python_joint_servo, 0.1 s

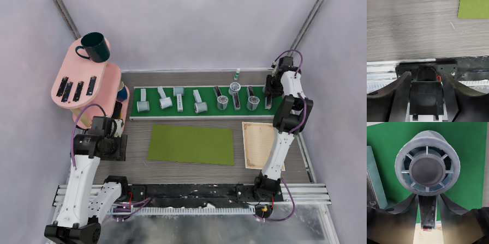R joints -15 135 121 -53 -2 -4, 504 -437 75, 38 -7 -92, -18 -98 0, 30. L joints -4 46 58 -81 0 -2, 116 298 185, 34 -2 -94, -5 -100 0, 46. Camera -166 16 966, 49 2 -87, 0 -100 -2
right.servo_j([-0.267, 2.357, 2.111, -0.927, -0.026, -0.075])
right.gripper.move(0.030)
left.servo_j([-0.075, 0.806, 1.005, -1.419, -0.009, -0.030])
left.gripper.move(0.046)

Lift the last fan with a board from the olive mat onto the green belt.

right.servo_j([-0.268, 2.368, 2.091, -0.923, -0.028, -0.075])
right.gripper.move(0.044)
